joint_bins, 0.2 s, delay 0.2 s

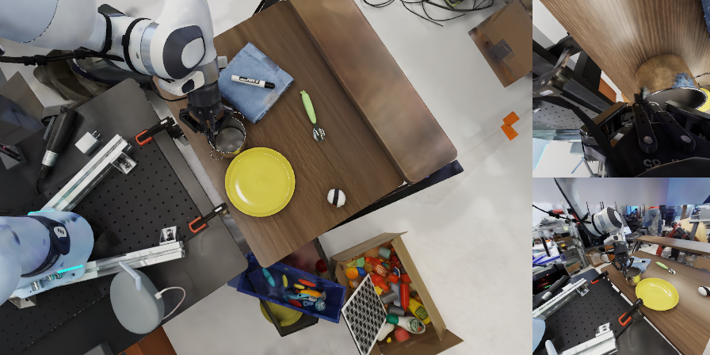R joints 34 32 -15 -126 -21 128 152, 420 52 63, -28 -52 -81, 90 -44 -4, 5. Camera 429 -213 906, 7 12 -99, 86 -52 0

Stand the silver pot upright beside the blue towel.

131 128 125 127 132 129 125 1
